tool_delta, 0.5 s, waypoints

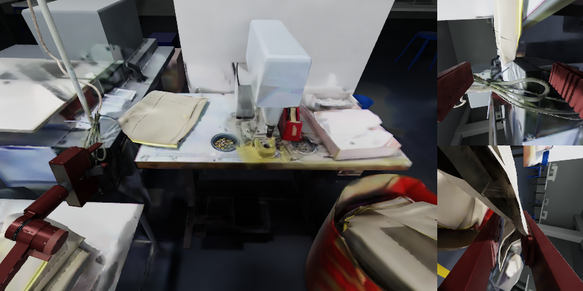R 758 529 168, 22 42 88, 10 -91 41, 18. L -404 515 503, 13 21 97, -3 98 -21, 77. Base. Head 0 42. Camera 580, 0 68 73, 100 -1 0

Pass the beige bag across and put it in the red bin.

R500500500500500500482 L500500500500500500501 B525495497
